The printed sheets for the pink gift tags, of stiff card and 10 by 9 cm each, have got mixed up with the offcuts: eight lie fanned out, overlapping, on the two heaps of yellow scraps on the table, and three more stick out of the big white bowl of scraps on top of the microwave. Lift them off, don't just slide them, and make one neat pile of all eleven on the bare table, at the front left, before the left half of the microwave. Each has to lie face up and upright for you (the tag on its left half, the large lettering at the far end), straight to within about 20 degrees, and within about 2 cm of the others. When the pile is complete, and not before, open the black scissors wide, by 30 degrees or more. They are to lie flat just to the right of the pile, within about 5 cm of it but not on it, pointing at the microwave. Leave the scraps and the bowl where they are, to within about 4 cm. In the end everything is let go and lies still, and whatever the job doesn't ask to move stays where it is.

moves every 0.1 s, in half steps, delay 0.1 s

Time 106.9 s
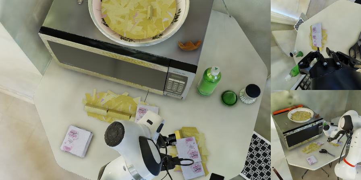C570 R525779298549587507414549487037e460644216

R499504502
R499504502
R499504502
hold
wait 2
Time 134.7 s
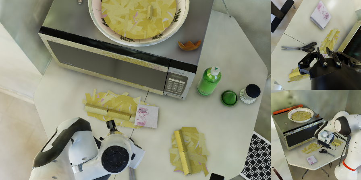C570 R477777306493593536476463590037e441635217

R539500515508538499500
R538502517508536499500
R523502510506520500500
R519500508506516500500
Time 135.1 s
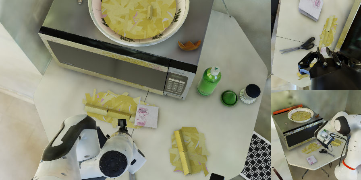C570 R485777309503591542499458591037e444637220

R520500507507522501500
R526502509507522501500
R515504507504512501500
R512502505504510498500
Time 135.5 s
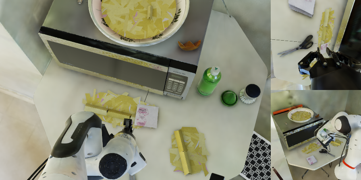C570 R489778310508589545512455588037e448639220

R510502503506512500500
R513508506506514500500
R516508506504512501500
R513504506504512501500
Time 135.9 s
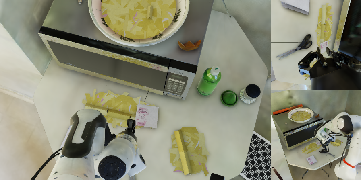C570 R492779311511588547520452585037e453642220

R506502505503508500500
R506500502
Re511506496
Re507502495
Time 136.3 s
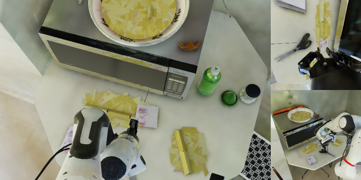C570 R493779311513587548524451583037e458644219

hold
hold
hold
hold
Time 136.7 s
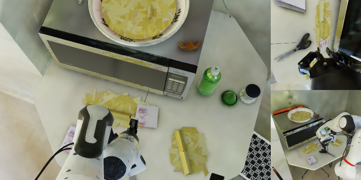C570 R493779311513587548524451583037e458644219

hold
hold
hold
hold
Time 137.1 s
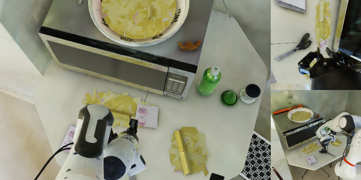C570 R493779311514587548524450583037e458644219

hold
R509516511502492501500e515514505
R517534520502484504500e518522516
R528548529502482507500
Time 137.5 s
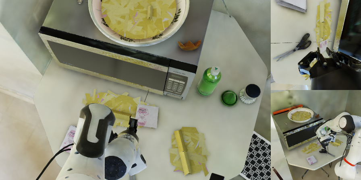C570 R494781313511587549521450584037e459645220

R528548526500480506500
R510548535500488503500
R506558536
R507560532e540562527
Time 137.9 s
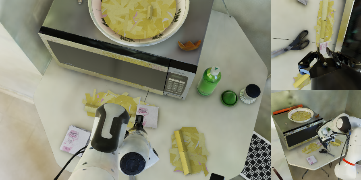C570 R497790319503587550514450586037e462652225

R507550529e530554523
R505526522
R503516518
R502506510500500497464
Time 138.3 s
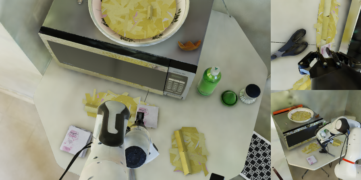C570 R498799324503587550514450586037e467661230

R500504500500500500464
R501496496500502500466
R501490498500500500476
R502468510500500500483
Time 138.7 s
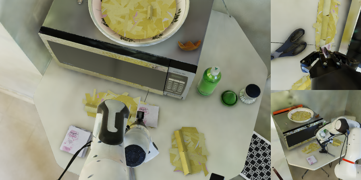C570 R498798325504586550514450585017e466661231

R503456515499500502485
R505448531499500502487
R506454536499500502491
R505454528497500500495
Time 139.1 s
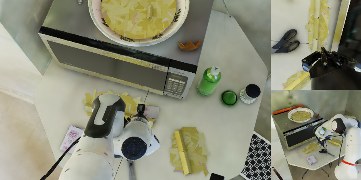C570 R499788330504586551513449585004e457654233

R506440518
R499420486
R491416458
R495456456
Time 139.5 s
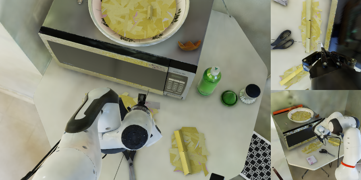C570 R500774333505586551513449585002e448647232

R497488482
R500514503
R502510501
hold
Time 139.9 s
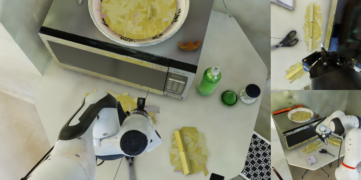C570 R499771329504586550513450586002e445643228

hold
R500504497
hold
hold
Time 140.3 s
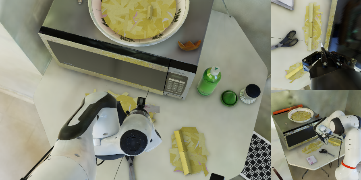C570 R499771329504587550513450586002e445642228

hold
R471498491499502502499
R443496483496502502499
R425490477494502500499
R427488477496504499499
R434494475496504499499
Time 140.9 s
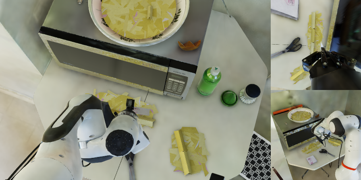C570 R488770326504588548515452587002e440639226

R434496475496504499499
R430494480496502499499
R432492478494502500499
R434494475493502499499
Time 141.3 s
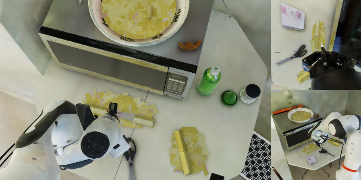C570 R474769322505589545517455588002e432635223

R434494475494502498499
R431496475496502499499
R433496477496504499499
R437494478
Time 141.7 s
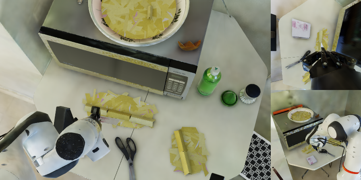C570 R460768317505591541518459589002e425632220

R432496478496502499499
R433498477496502499499
R434500478494502498499
R434502478496502499499
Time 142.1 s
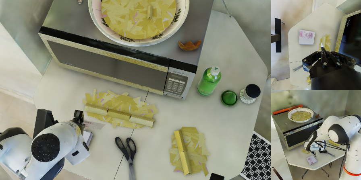C570 R446768313506592538519462591002e418629216

R434504478496502499499
R442516482496500499499
R445528482496500499499
R472542492
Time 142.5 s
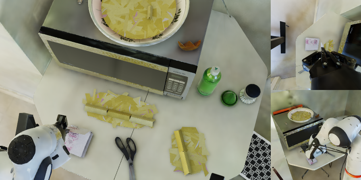C570 R432770309506594534519465592002e414628214

R496548502
R507538504
R502524504
R492510493500500500514
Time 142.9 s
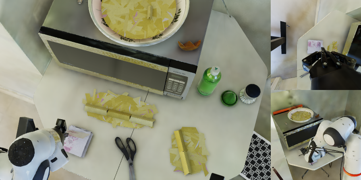C570 R431779308507594533519466592002e413632221

R494510482500500500512
R493524468500500500520
R491536458503500500510
R496554468503500500517
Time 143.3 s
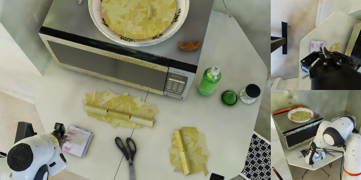C570 R429782303507594533519467592018e414633223

R496564480501500498509
R498560499500500500513
R499550507503500500505
R495520496502500501505
